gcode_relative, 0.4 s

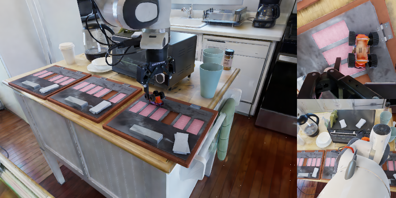R 520 -261 82, 0 0 -100, 91 -41 0, 88. Camera 1 -567 410, 71 47 -52, 54 -84 -3

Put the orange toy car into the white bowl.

G91 G1 X2.0 Y5.4 Z-23.1 A0.0 B-0.1 C0.5 S88.2
